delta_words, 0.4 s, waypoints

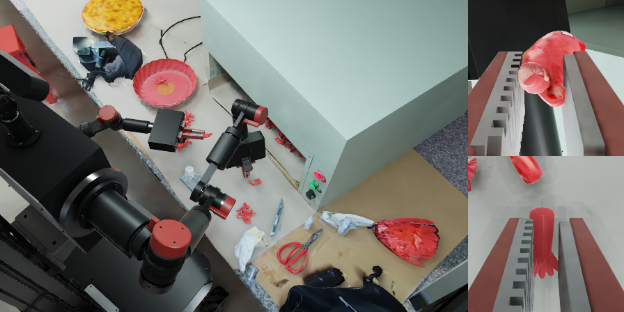R 44 1217 702, 10 97 -20, -95 3 -31, 7. L -109 1096 779, 99 1 -16, 16 0 99, 12. Camera 1248, 0 84 54, 100 0 0

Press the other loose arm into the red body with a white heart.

R left 43 up 63 away 12 tipaway 14 ccw 17 tipleft 8 close 5 L tipaway 0 close 5
